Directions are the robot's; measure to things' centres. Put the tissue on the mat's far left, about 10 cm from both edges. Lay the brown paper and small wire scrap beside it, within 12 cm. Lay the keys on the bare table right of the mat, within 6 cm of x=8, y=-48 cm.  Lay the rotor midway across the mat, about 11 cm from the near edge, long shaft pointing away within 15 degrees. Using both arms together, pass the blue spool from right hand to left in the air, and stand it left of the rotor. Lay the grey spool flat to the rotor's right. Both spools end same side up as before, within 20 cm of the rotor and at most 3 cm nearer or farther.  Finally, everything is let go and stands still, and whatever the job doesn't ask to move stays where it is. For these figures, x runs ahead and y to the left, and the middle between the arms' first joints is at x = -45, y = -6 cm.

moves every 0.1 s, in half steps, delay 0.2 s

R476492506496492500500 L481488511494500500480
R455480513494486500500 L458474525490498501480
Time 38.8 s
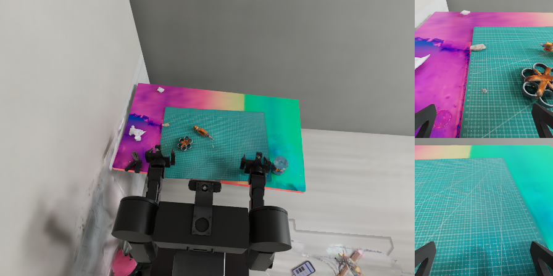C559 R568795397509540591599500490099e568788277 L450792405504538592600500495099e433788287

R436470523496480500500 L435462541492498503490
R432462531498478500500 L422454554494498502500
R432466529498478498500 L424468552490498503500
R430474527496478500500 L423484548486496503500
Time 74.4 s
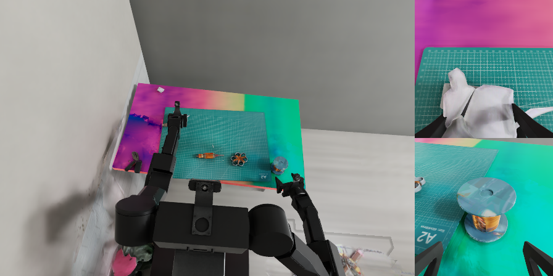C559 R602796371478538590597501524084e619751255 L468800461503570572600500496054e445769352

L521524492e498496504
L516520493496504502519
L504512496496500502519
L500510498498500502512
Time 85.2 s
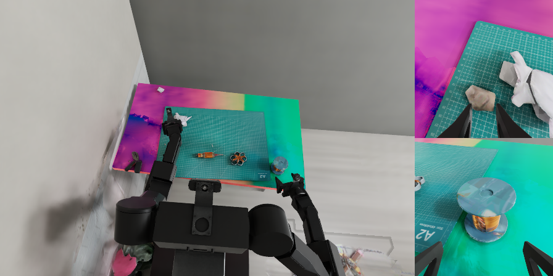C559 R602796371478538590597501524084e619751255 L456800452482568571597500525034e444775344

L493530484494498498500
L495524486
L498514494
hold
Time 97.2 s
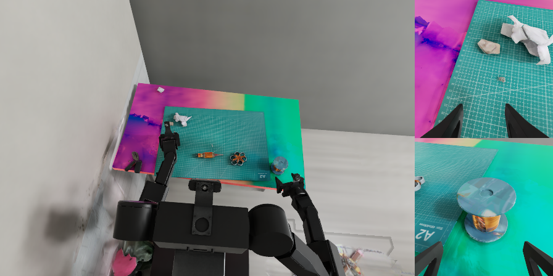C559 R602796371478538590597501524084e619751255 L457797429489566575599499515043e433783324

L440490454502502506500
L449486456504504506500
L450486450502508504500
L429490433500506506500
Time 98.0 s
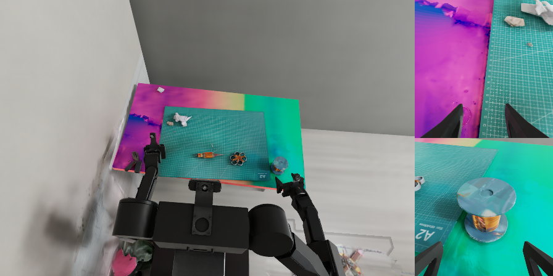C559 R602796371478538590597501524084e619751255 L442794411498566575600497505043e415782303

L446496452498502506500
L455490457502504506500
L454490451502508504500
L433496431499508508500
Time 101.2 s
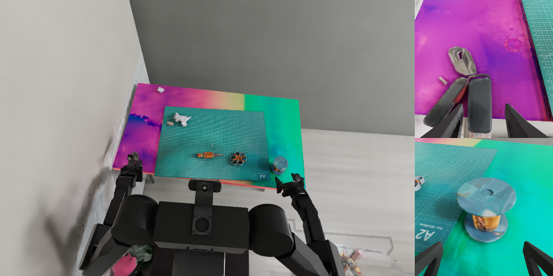C559 R602796371478538590597501524084e619751255 L419800384506567574600500492043e394767274

L500512500
L500518504
L500522504
L502518506
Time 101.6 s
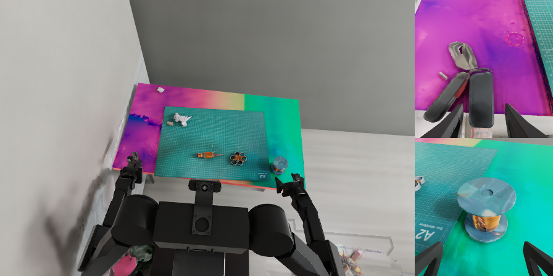C559 R602796371478538590597501524084e619751255 L417803383505567574600501492043e394767273

L506516506
L509508507
L509504507
L511500507502500498472
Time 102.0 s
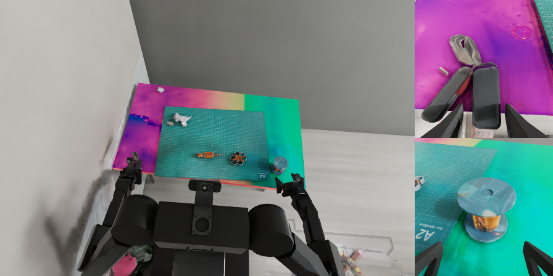C559 R602796371478538590597501524084e619751255 L416806383505568574600501492043e394767273

L510500505502500498472
L510498505502500498484
L509498507502500498489
L508500505502500498489
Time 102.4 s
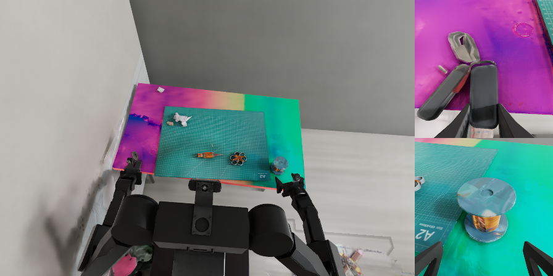C559 R602796371478538590597501524084e619751255 L417806383505568574600501492027e394767273

L508500503502500498489
L508494503
L508490503
L508472505
L508456503
L507438508
L503424510508500499490
L503440512508502499490
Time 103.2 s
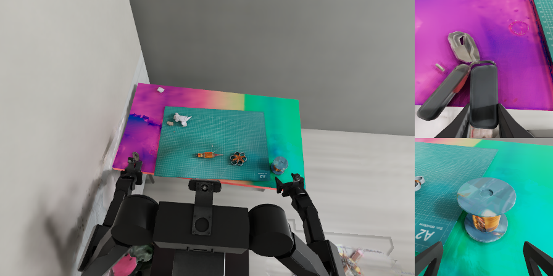C559 R602796371478538590597501524084e619751255 L418803382506570572600500492027e393767273

L501460512508502501490
L499478508
L499480508
L499480508
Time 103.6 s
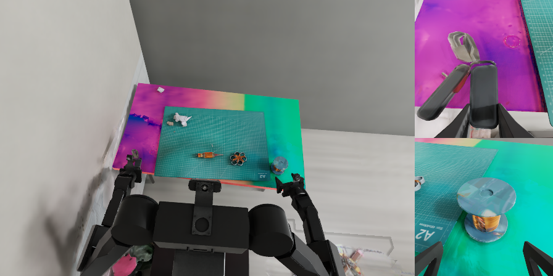C559 R602796371478538590597501524084e619751255 L418798382506569572600500492027e393766273

L499480508
L499484508
L498488506
L498492506
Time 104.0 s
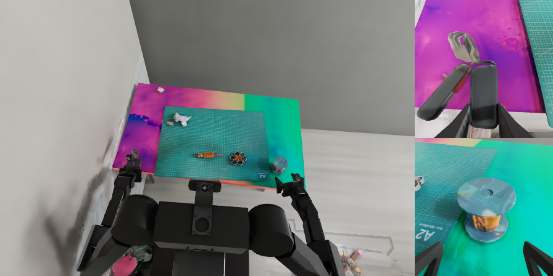C559 R602796371478538590597501524084e619751255 L418797382506568573600500492027e393766273

L498494506
L500496504
hold
hold
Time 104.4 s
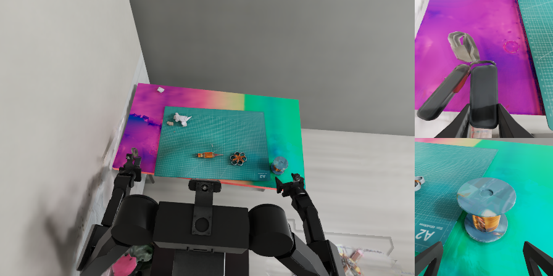C559 R602796371478538590597501524084e619751255 L418796383506567574600500492027e393766274

hold
L523494514
L548486527500502500490
L573482541502506498490
L583494536502508494490
L581502534500506494490
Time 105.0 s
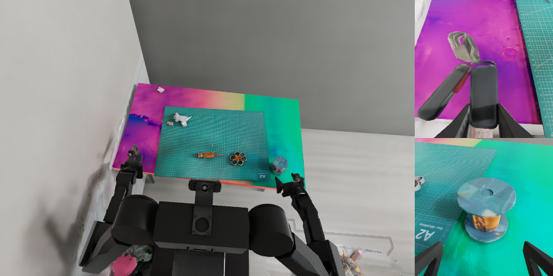C559 R602796371478538590597501524084e619751255 L423793388505567574600502492027e395769280

L554508520
L556508524
L560514526498502500490
L581512536498506496490
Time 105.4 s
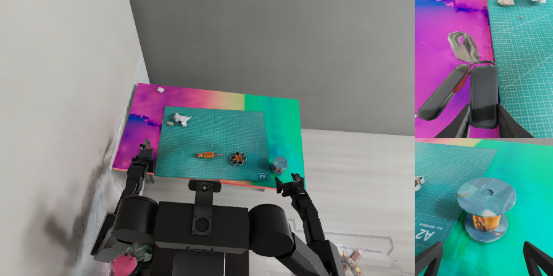C559 R602796371478538590597501524084e619751255 L434791394507567574599502490027e401775289

L558510524498504496490
L552512524
L560518528496502498490
L583516538496506494490
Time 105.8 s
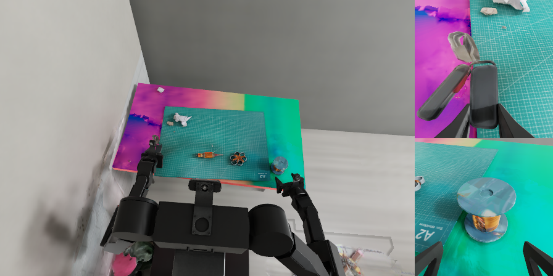C559 R602796371478538590597501524084e619751255 L444791400508566575599502488027e407779297

L558510526
L554514522496504498490
L560520526
L581516536498504498490
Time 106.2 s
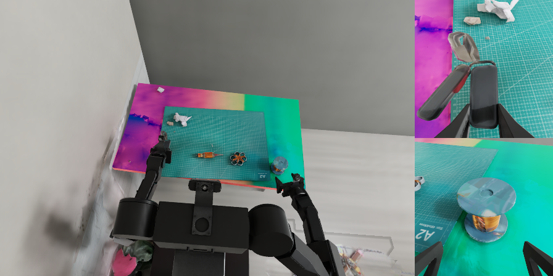C559 R602796371478538590597501524084e619751255 L454791406510566574599501485027e415782305

L562512525
L558516524496504498490
L560518528
L581514536496506498490
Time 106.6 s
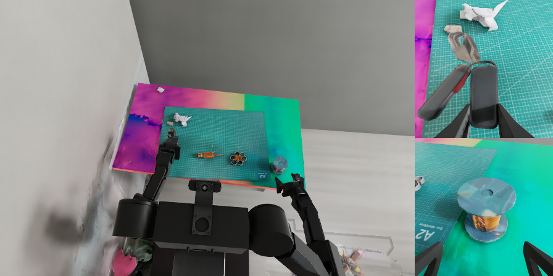C559 R602796371478538590597501524084e619751255 L465792411511566574599501484027e422783313

L564510523498506498490
L558516522
L564520525496504500490
L587518534496508496490
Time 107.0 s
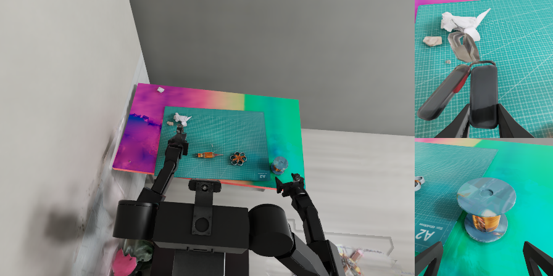C559 R602796371478538590597501524084e619751255 L474792418512566574598502483027e430784320

L562510525
L556516522
L564522525496504502490
L587520534496506500490
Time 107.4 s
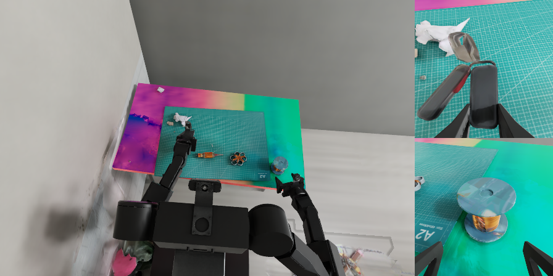C559 R602796371478538590597501524084e619751255 L485793424514566574598500481027e438783327

L566512523
L560516520496504500490
L564524523
L583524532496506500490
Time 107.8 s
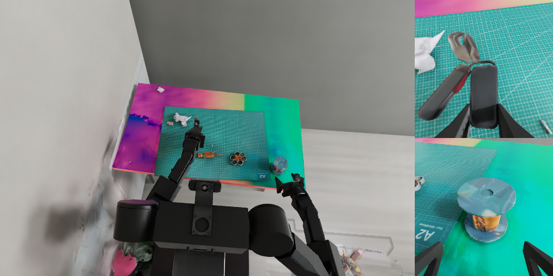C559 R602796371478538590597501524084e619751255 L496794430516566574598500479027e446781334

L565514517496508500490
L551518514496506500490e523480534
L549526514e520480533
L551526518496504504490
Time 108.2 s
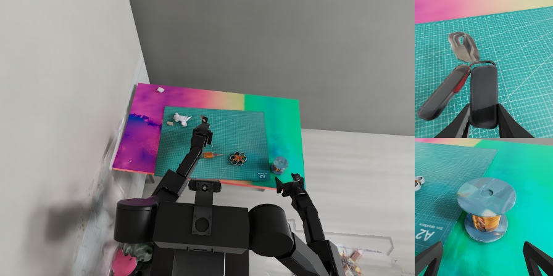C559 R602796371478538590597501524084e619751255 L506795435518565573597499477027e452778340

L541520511
L542524501496504500490
L534528497496504500490e509488515
L528530498496504500490e503488518
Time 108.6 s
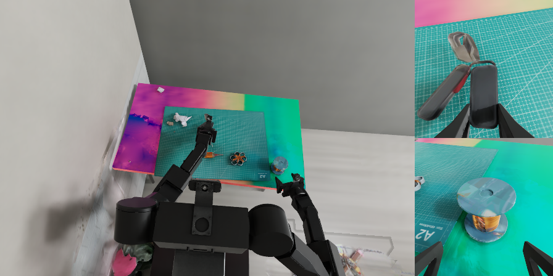C559 R602796371478538590597501524084e619751255 L511798439517565574597501476027e455775344

L520520503500506504490
L510522501
L506526498496500502507
L508526495
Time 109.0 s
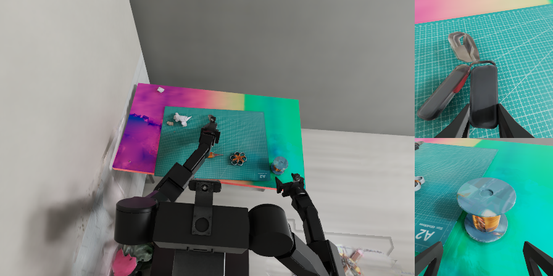C559 R602796371478538590597501524084e619751255 L515801440519566573597500475027e456773347

L508524495e495492510
L510518495e493492513
L506510498500504504517
L498508500498500502517
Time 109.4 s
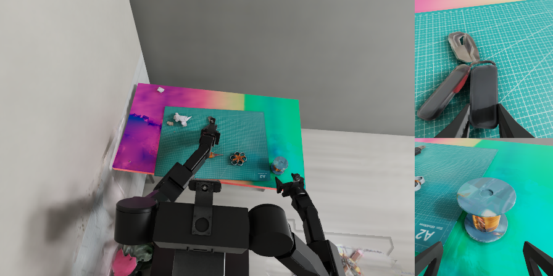C559 R602796371478538590597501524084e619751255 L517804439520567572596499474027e456773347

L496510498498500502511
L498510498
L498512496
L498512496
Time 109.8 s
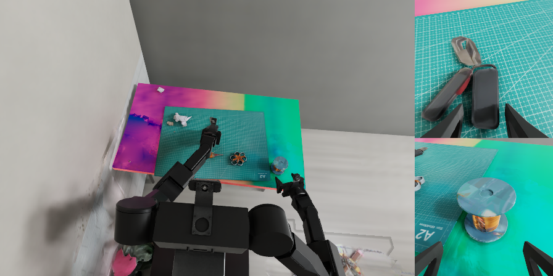C559 R602796371478538590597501524084e619751255 L517804440520566573597500474042e456772348

L498510498
L500506498
L500504498
hold
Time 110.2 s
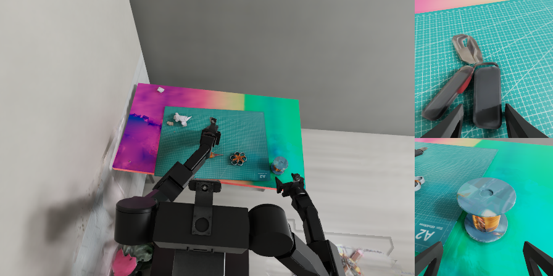C559 R602796371478538590597501524084e619751255 L516805439519567572597500474042e455772348

hold
L499482492498506500500
L497462486498512500500
L493450480502524500500
L496452472502534498500
L490458467502538500514
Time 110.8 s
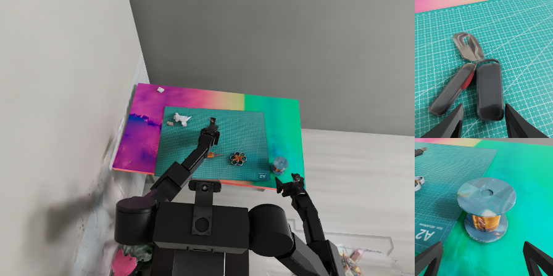C559 R602796371478538590597501524084e619751255 L515801437525569568594500466042e450772348

L487462465500538502514
L487468463500538502509
L489470461502538500500
L487474459500536502500
